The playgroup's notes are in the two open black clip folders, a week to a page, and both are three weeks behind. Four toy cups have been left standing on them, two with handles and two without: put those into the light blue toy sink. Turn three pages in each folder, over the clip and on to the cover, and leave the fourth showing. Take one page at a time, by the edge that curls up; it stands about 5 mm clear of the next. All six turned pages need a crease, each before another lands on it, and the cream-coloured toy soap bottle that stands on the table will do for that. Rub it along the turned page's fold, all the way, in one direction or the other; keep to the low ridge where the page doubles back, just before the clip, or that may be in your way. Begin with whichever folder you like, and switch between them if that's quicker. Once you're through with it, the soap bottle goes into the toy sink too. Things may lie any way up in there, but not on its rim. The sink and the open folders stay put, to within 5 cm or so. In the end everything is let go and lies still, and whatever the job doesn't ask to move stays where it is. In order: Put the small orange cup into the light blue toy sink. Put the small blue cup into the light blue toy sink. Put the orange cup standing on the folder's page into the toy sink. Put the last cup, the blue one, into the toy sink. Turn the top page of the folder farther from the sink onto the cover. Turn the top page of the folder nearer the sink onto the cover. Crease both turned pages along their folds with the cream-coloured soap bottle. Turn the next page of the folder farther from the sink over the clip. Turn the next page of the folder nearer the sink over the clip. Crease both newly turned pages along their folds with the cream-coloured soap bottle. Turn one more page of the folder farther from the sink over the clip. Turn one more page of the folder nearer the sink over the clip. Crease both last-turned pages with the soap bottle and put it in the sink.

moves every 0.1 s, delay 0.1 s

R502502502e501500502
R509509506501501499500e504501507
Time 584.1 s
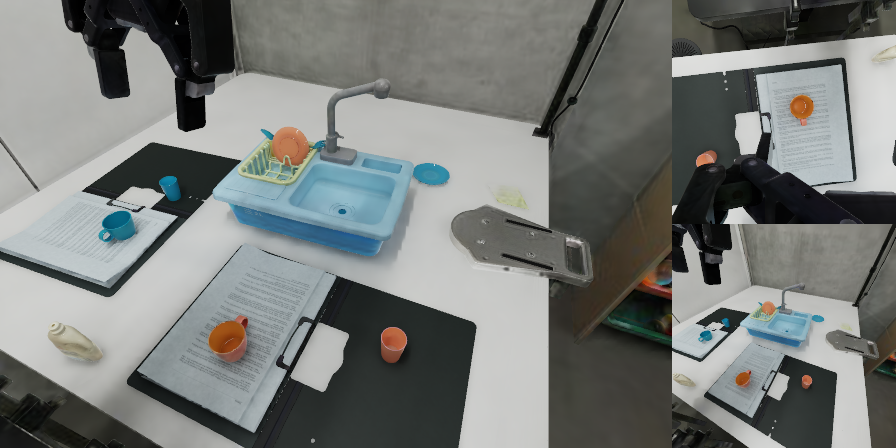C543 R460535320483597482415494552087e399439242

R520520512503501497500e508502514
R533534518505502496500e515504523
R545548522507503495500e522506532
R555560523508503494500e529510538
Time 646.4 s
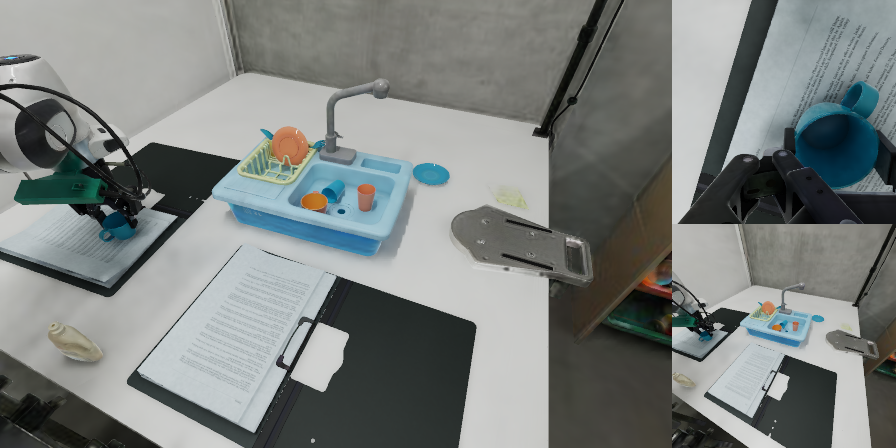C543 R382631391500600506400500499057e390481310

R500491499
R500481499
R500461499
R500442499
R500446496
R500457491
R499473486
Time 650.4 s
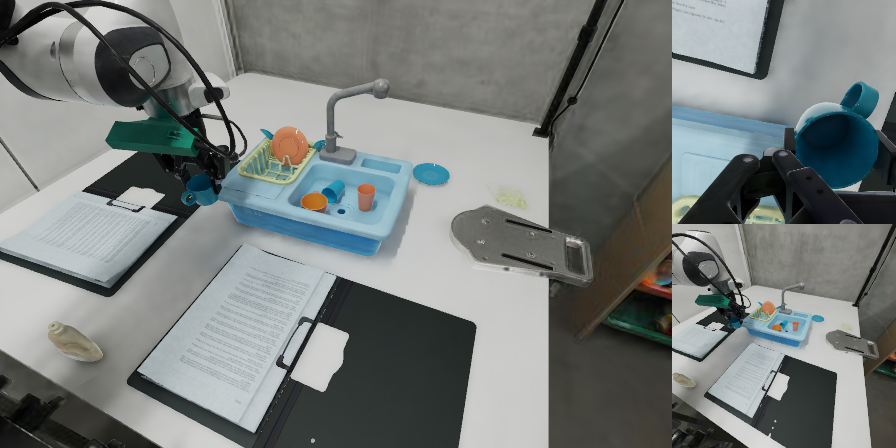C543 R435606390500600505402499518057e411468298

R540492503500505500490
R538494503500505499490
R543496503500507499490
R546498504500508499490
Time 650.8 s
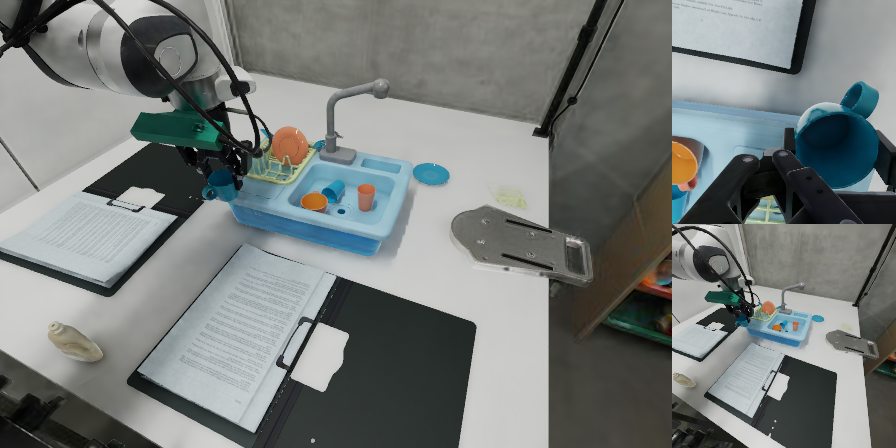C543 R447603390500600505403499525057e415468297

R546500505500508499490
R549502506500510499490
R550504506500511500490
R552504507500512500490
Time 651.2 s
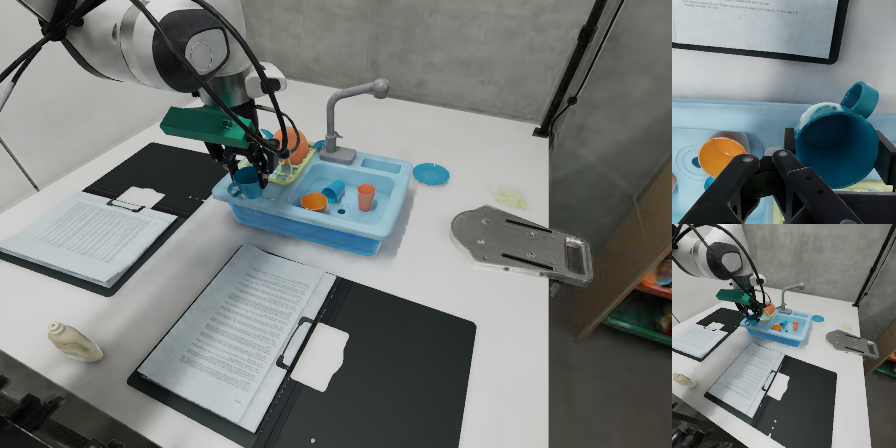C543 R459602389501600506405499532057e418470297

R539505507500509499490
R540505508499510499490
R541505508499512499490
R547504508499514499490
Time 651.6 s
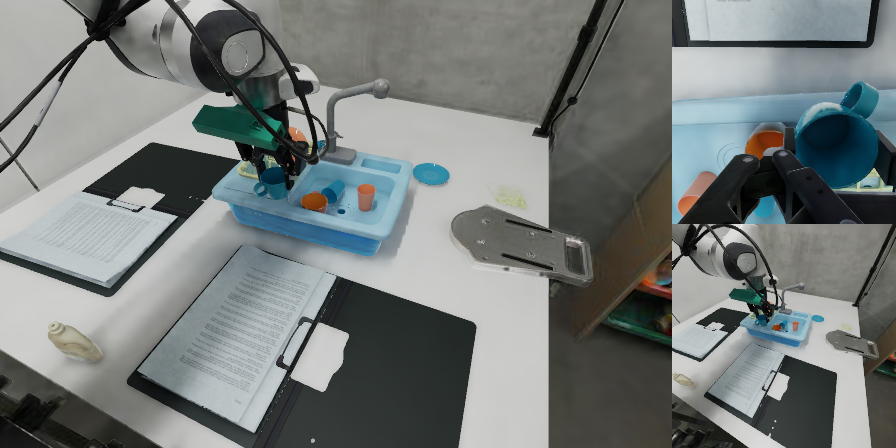C543 R471602389501600505409498541057e422473298

R539504507500511499490
R542505507500511499490
R544505507500512499490
R549504507500513499490
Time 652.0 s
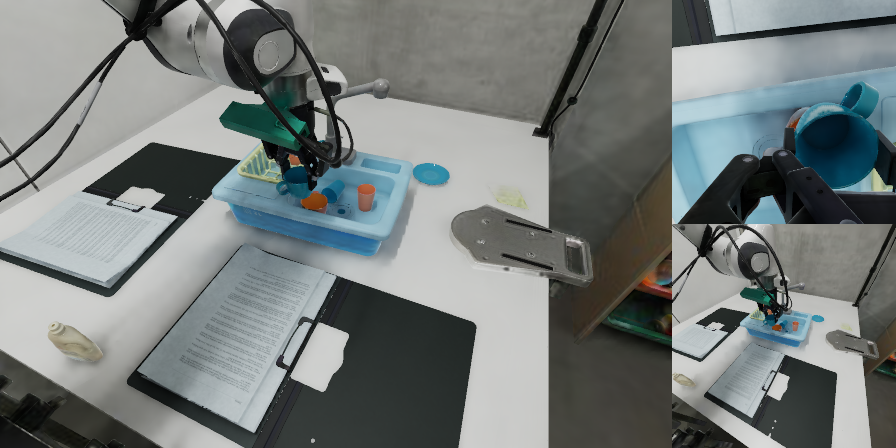C543 R482602390501600505414498551057e426478299

R540504507500511499490
R542505507499509499490
R544505508499508498490
R544505508499506498490
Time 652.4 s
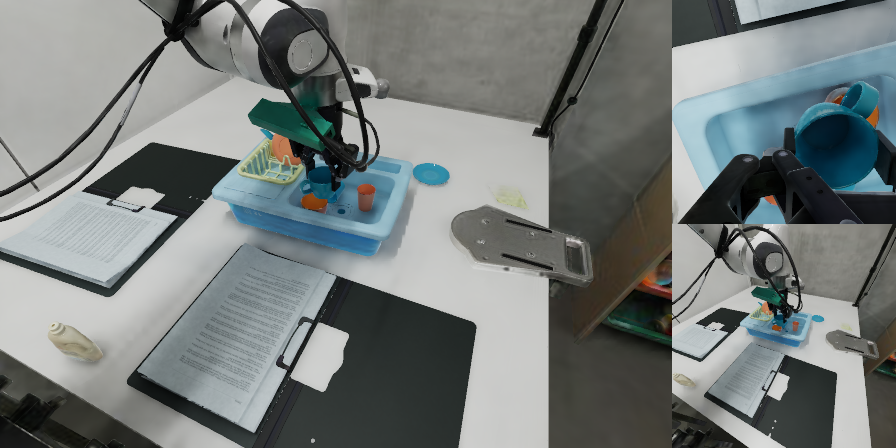C543 R493602389501600505419498559057e430483299

R543505508500504498490
R539511508
R535516507
R525525507
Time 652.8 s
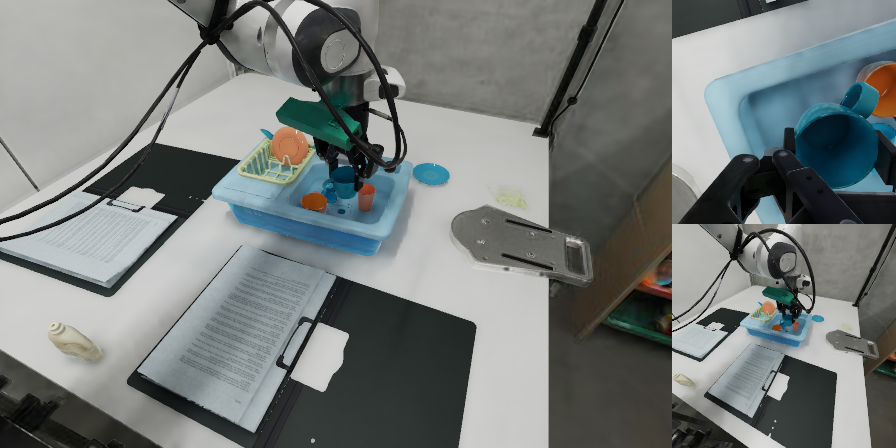C543 R504602390502600505422498562057e435489300

R517532508
R510537508
R507538508
R507538508
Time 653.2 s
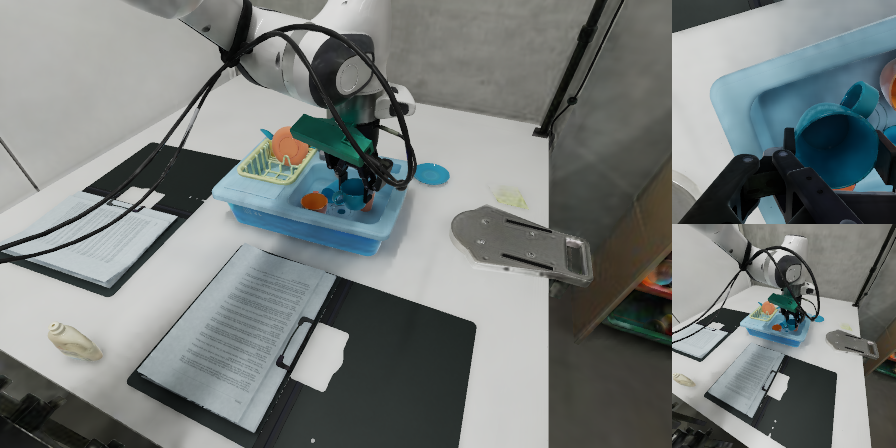C543 R507610389501600503422499563057e437497301

R508537509
R509532509502499498490
R509528509502499498490
R510518509502499498490
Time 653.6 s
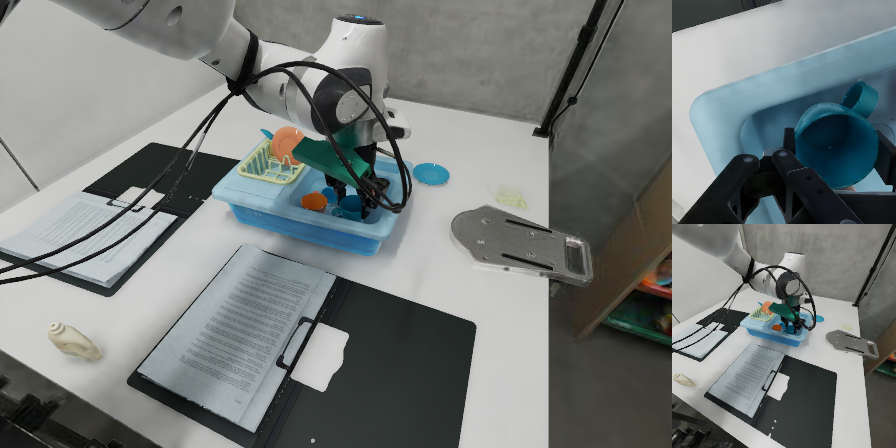C543 R507620389500600502422499563057e438504303

R509511509502499497490
R508505509502499497514
R508503508502500497511
R507502508502500498511
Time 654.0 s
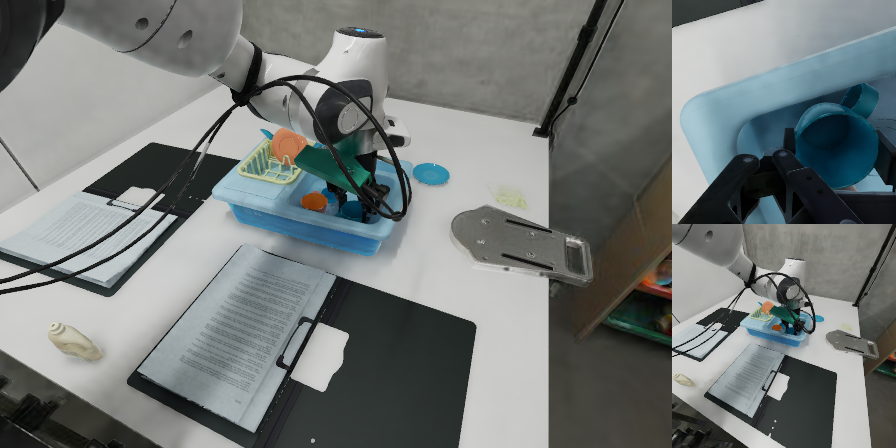C543 R508623390501600502422499563060e439507303

R507503507502500498505
R506504505
R504504503
R503503501
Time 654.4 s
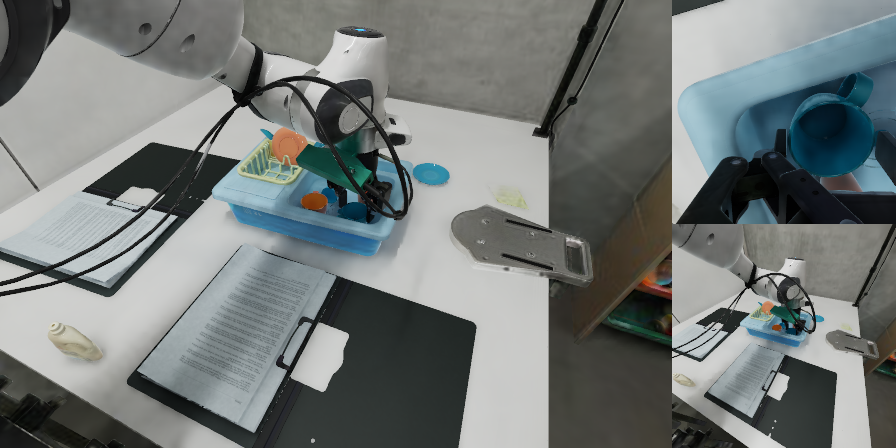C543 R509623391502600504422499563068e439508303

hold
hold
hold
hold
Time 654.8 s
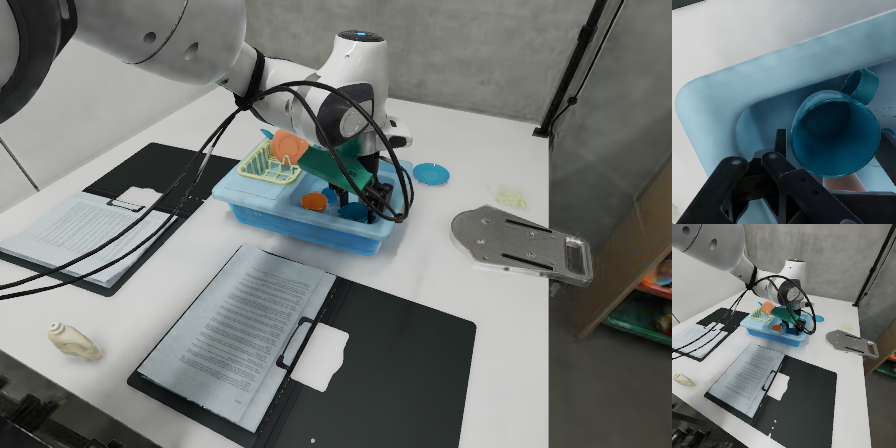C543 R510624392503600505422499563068e439509303

R499481499
R499464499
R498447498
R496435495
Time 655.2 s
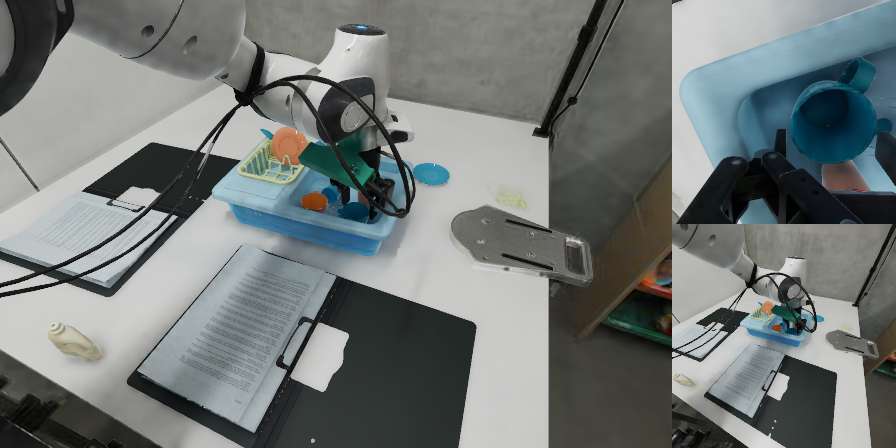C543 R511620393504600506422499563068e439508303

R493449490497500501500
R490468486497500502500
R489487484496499502500
R489498484496499502500
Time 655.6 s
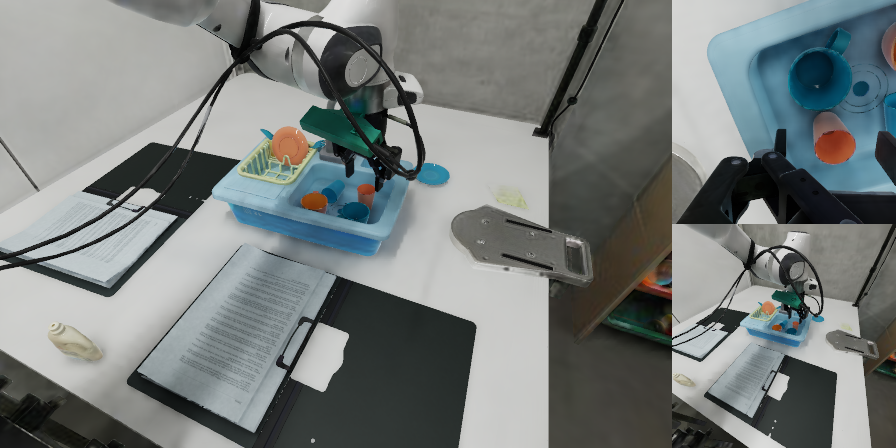C543 R512606395504600508422498563068e438501302

R489501485496499501500
R490499487496499501500
R491497489497499501500
R493497490
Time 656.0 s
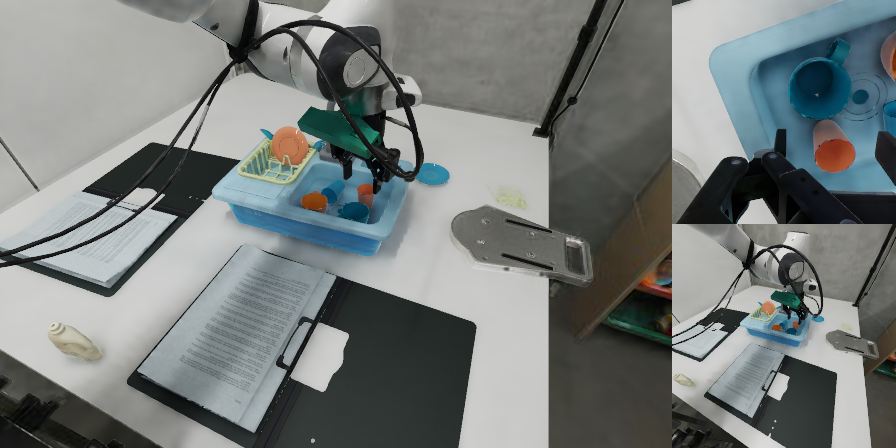C543 R511606394503600507422498563068e438499302

R495499491
R498501494
R499503497
R500503499
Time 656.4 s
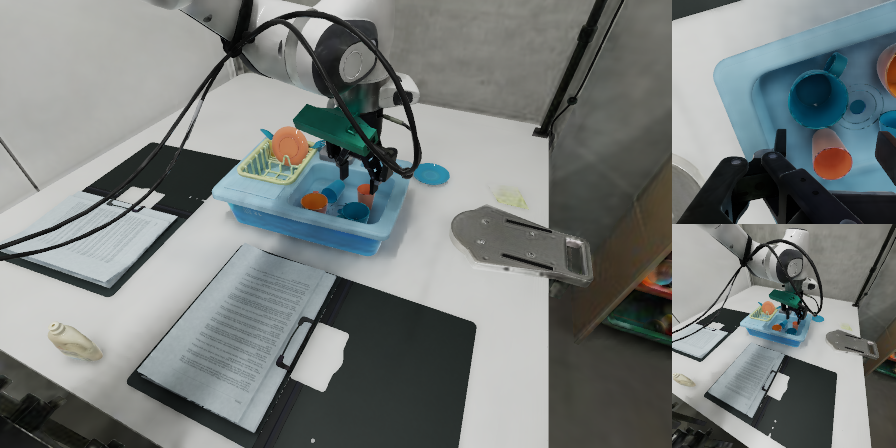C543 R509605391502600505422499562068e437496301

R501502501
R502501502
R502500503
R502500503
R502500503
R502500503
R502500503
R502500503
R487500500501504500460
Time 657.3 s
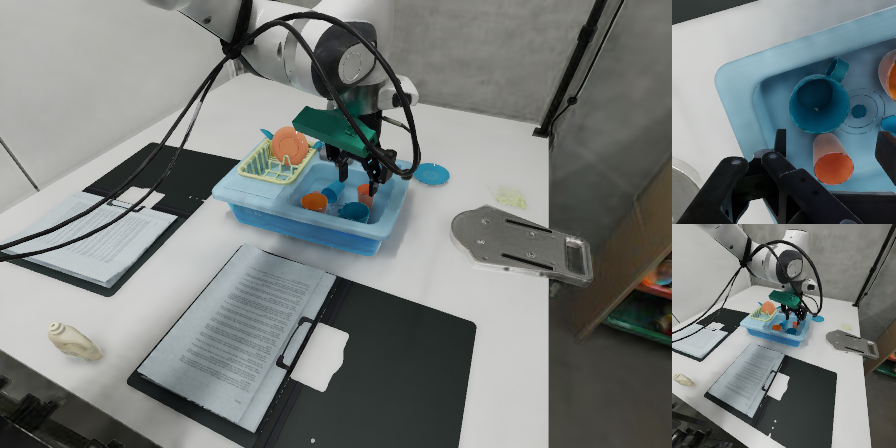C543 R509606391502600504422499562068e437496301

R472500498502507500460
R458500494502510501464
R461499492502509501473
R457496487502510502483
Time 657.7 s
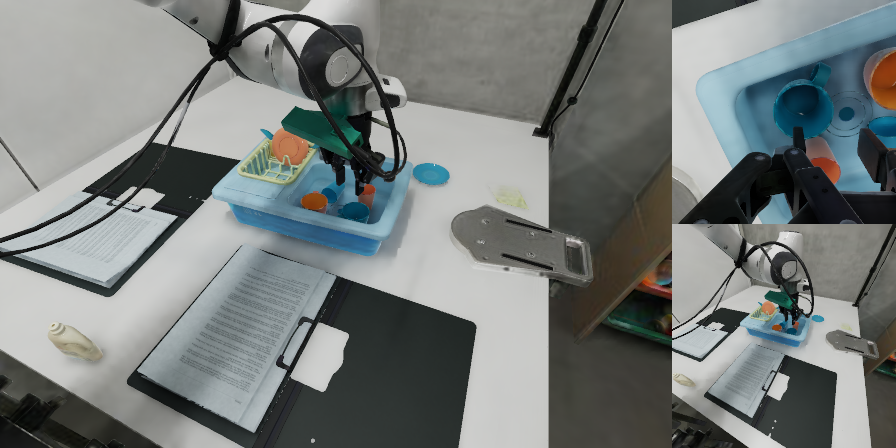C543 R503607392503600505424499565040e435493302

R455495484503512502493
R450495482503513503500
R458495483502511502500
R456496482502511502500
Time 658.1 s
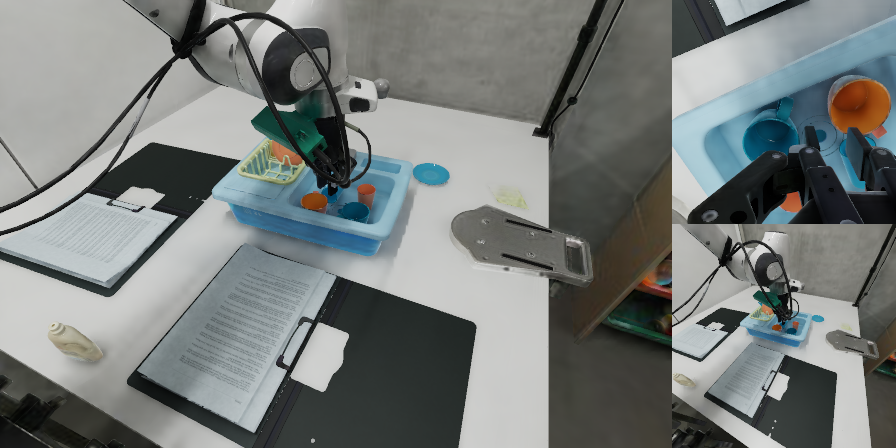C543 R491606391503600507431497572028e429484301

R454497482503512502500
R449498482503513502500
R459498483503510502500
R458498483503511502500
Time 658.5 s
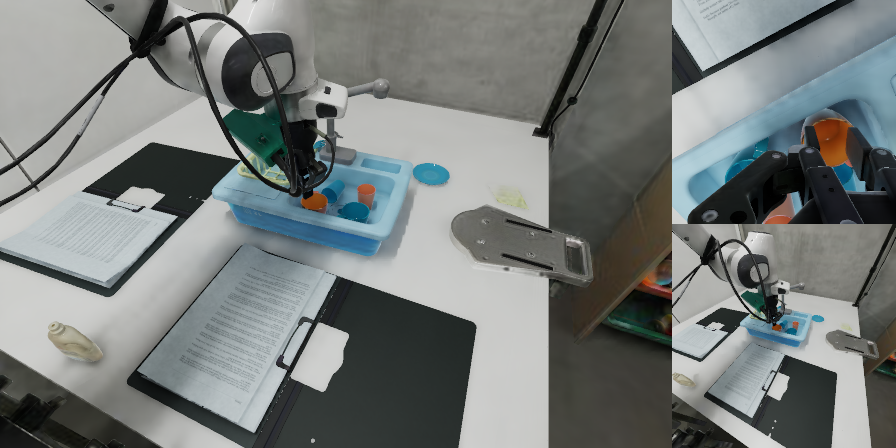C543 R480607389503600508437495577028e424478300

R456498483503512502500
R452499482503513502500
R460499484502510502500
R459499484503511502500
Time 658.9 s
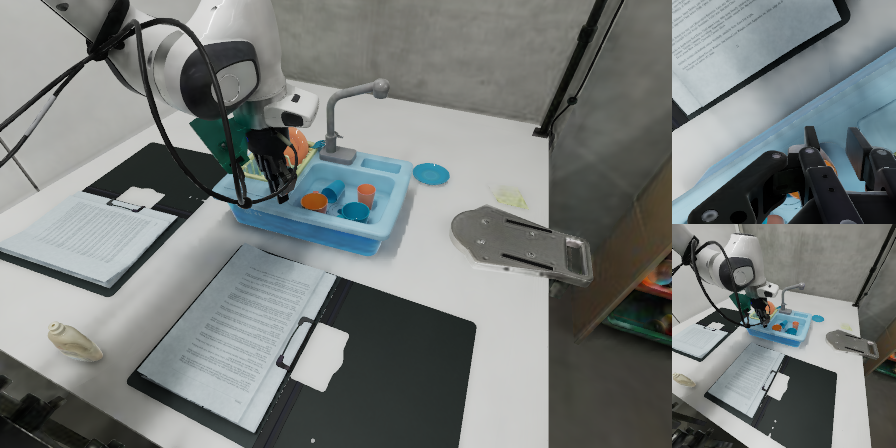C543 R467608386502599510445493583028e418473299

R458500484503512502500
R453501483503513502500
R462500485503510502500
R460500485503511502500
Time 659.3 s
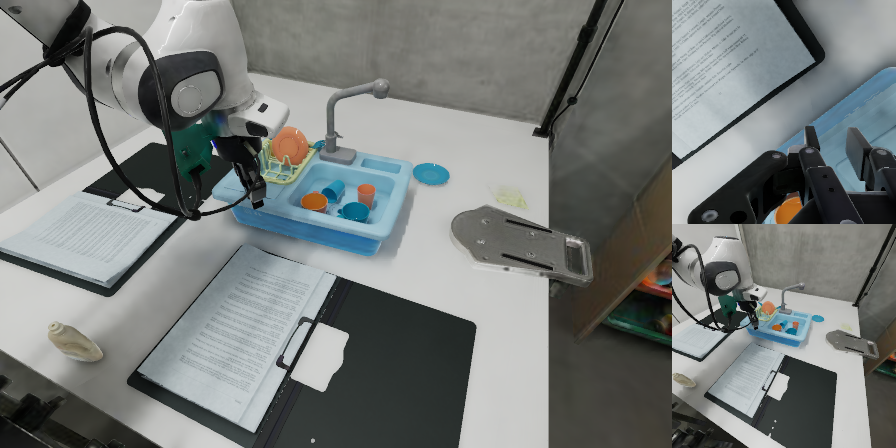C543 R457609385502599511452491587028e414470299

R459499485503512502500
R454500484503513502500
R463499486502510501500
R461499485503511501500
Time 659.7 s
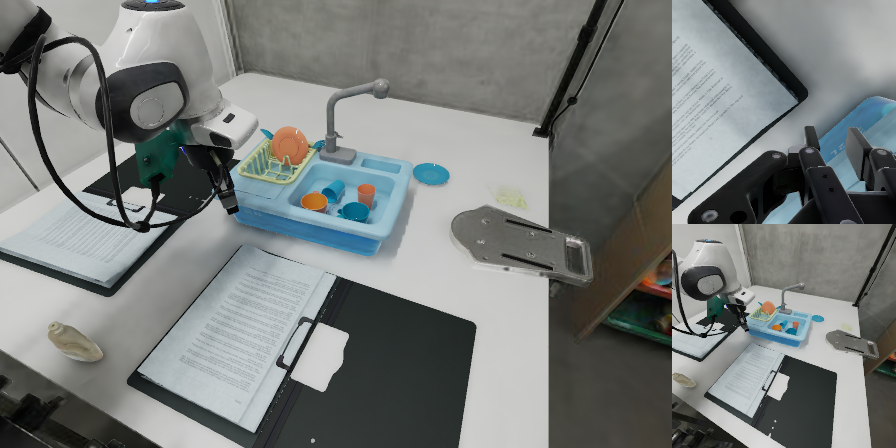C543 R446611383502599513459489591028e409467298

R460500485503512501500
R456501484503513502500
R465499485502510502500
R464499485503511502500
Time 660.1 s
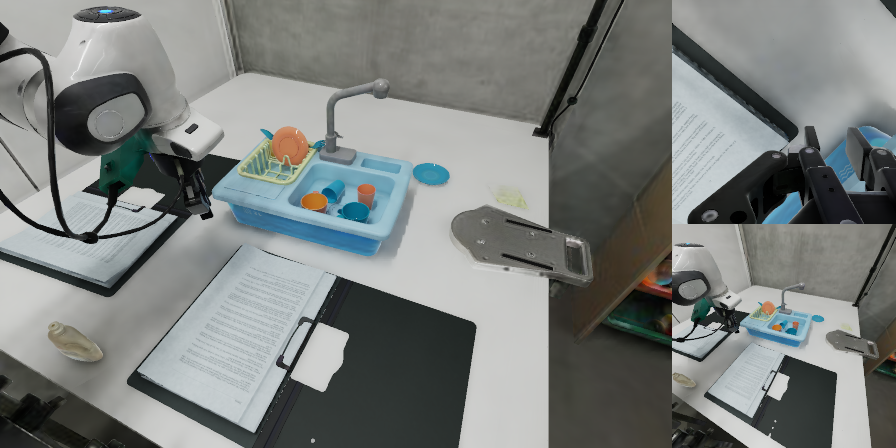C543 R434612381502599515468486594028e403466298

R462499485503512501500
R457500484503513502500
R464499486502510501500
R463499486502511501500
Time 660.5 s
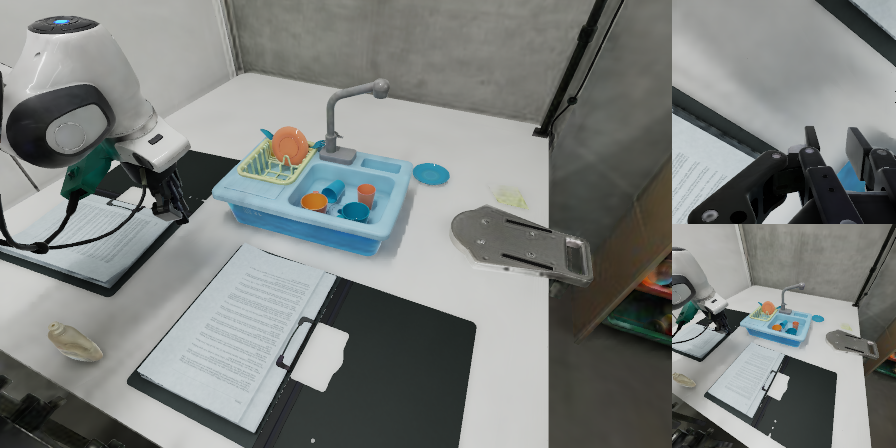C543 R422614379503599517476484596028e398465298

R463499486503512501500
R459500485503513502500
R468499486503511501500
R466499486503511501500
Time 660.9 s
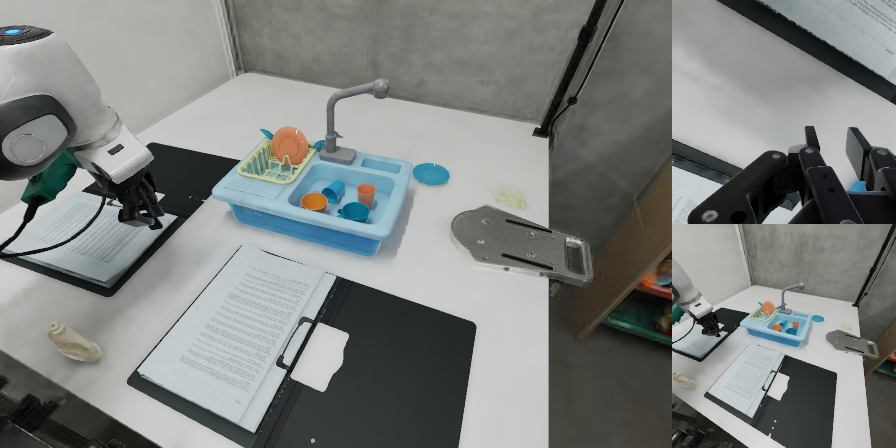C543 R411615377503598519485482597028e391464298

R464499485503512502500
R459500485503513502500
R469499486502510501500
R467500487502510501500
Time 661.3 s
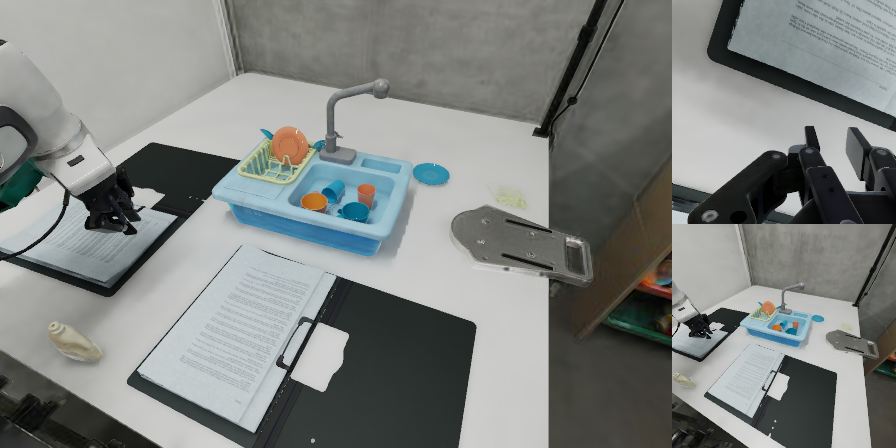C543 R397616375504598521495480598028e383464297

R466501487502512501500
R461502486503513501500
R470502488502511501500
R469504488502511501500
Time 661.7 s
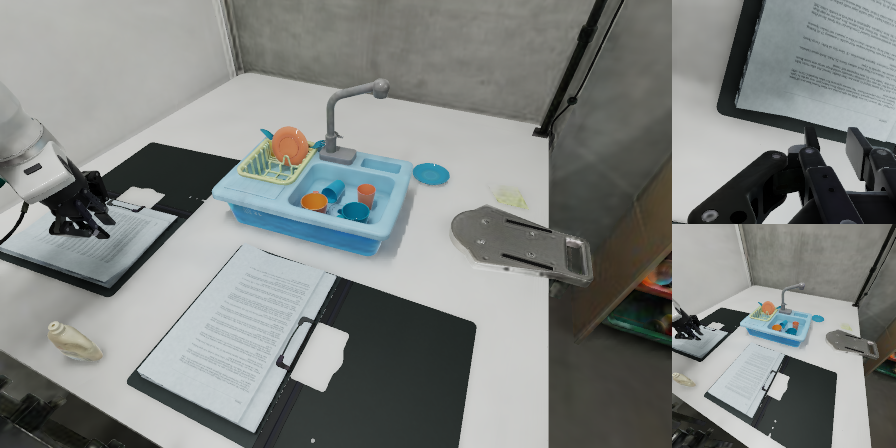C543 R387617373504598522503478598028e377464296

R469506488503512501500
R465507488503513500500
R473507490502510500500
R471508490502511500500
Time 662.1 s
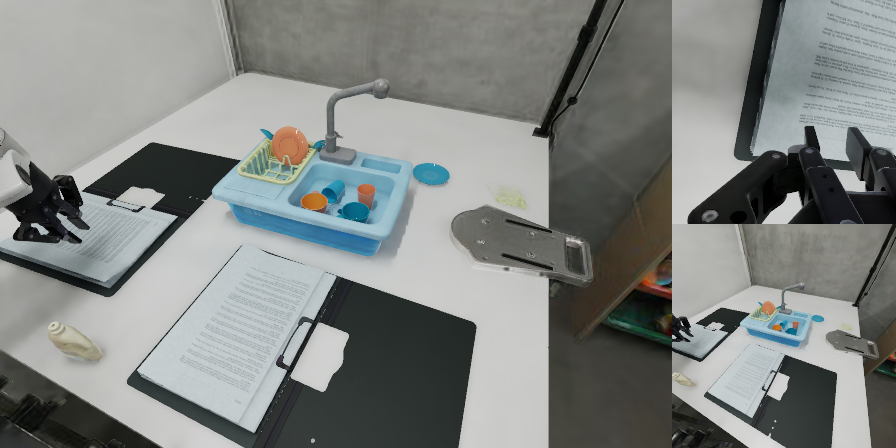C543 R376617370504597523512477597028e369465294

R469508491503512500500
R465509491503513500500
R473508494503510500500
R471512496503511500500
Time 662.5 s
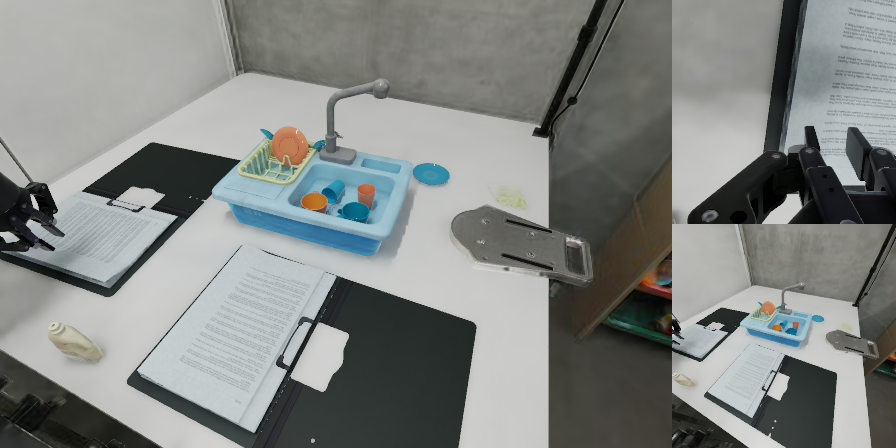C543 R365619367506597524520476595028e360466291

R472515498503511500500
R472517500503512500500
R480523502503509500500
R490527504502507500500
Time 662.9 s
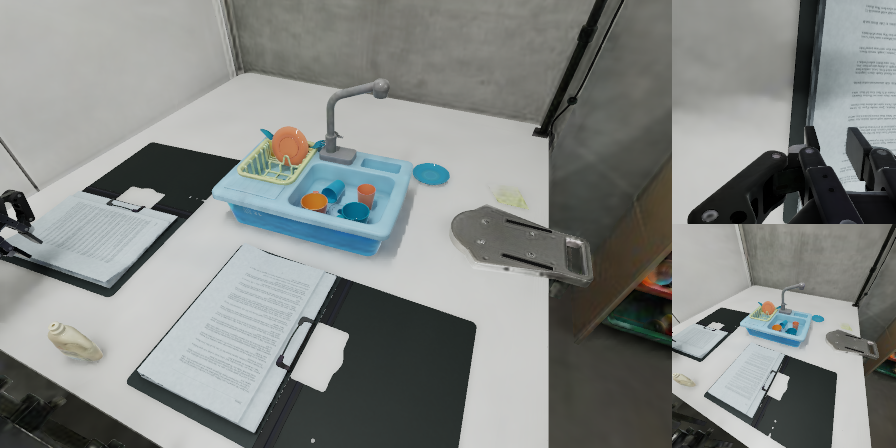C543 R355621365507597525528474592028e351469288

R500528506502505500500
R504523507501504500500
R504520507501504501500
R502517507501504501500
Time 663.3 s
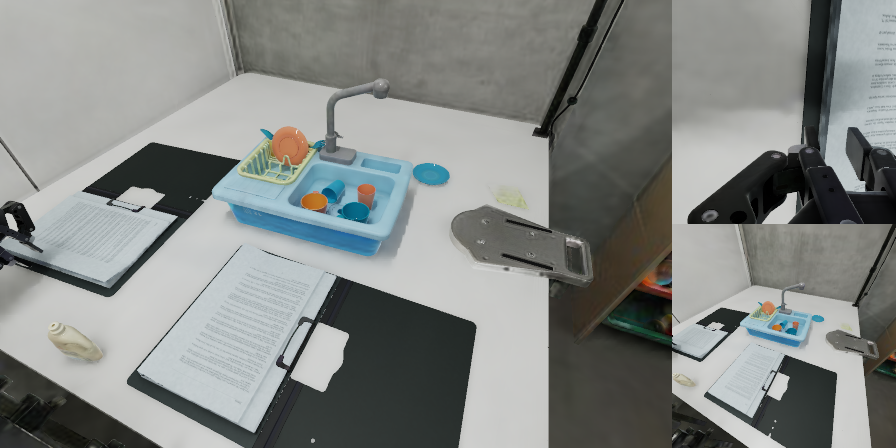C543 R353627365509596526529473592028e347474290

R501515507501503502500
R500514506501503502500
R501514506501503502500
R502514506501503501500
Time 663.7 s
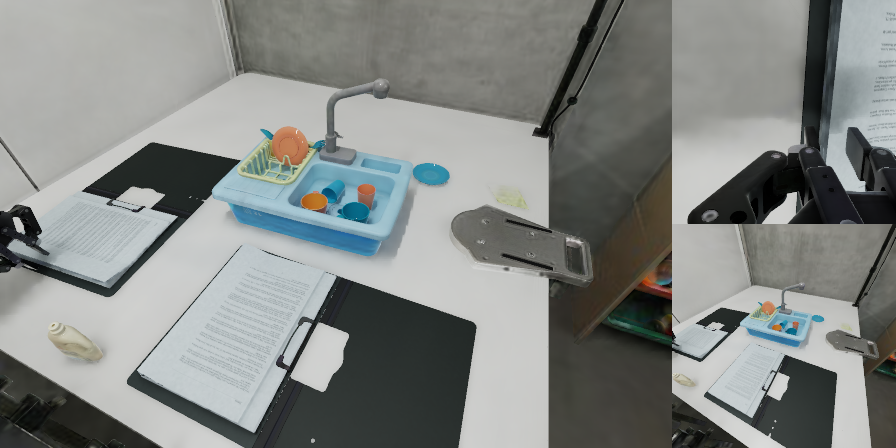C543 R353630366509596526530473591028e347477292

R502514507
R501511505
R501509504
R501507503
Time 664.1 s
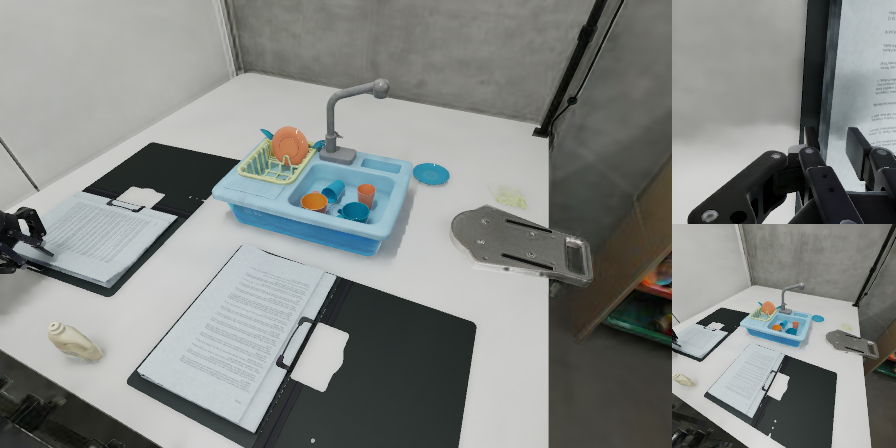C543 R354632367509596526530473591028e347479293

R501506502501502502500
R501505502501502502500
R501505502
R502504502
